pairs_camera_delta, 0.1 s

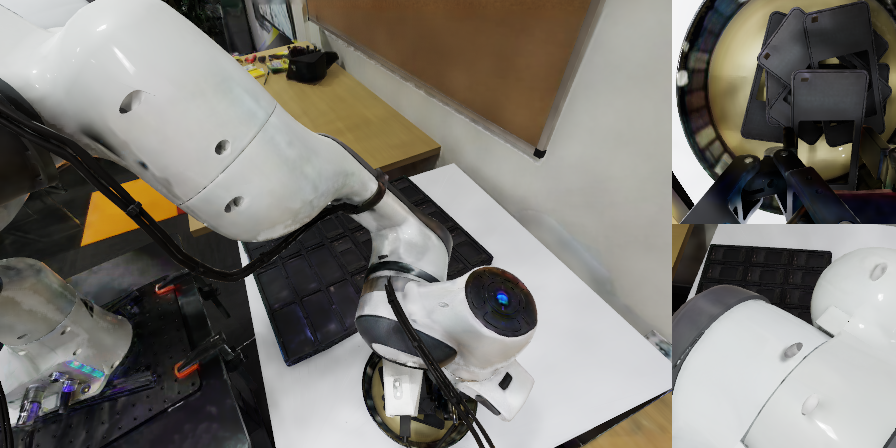R 175 280 577, 6 61 79, 3 -79 61, 51. Camera 696, -10 -69 -71

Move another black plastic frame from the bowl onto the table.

position x=-3 y=-11 z=-9 rotation rx=-6.1 ry=+1.8 rz=-1.0 grip=-16
